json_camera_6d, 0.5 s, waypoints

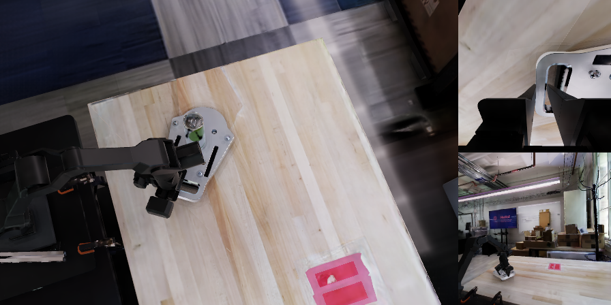R -143 104 1252, 10 44 89, 29 -87 39, 16. Camera 1281, 0 -30 -96
{"arm": {"position": [-0.143, 0.104, 1.252], "rotation": [-0.951, -0.221, 0.215, 0.291, -0.872, 0.393], "gripper": 0.016}}

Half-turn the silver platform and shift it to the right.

{"arm": {"position": [-0.035, 0.109, 1.256], "rotation": [-0.962, 0.138, 0.235, -0.032, -0.913, 0.406], "gripper": 0.010}}
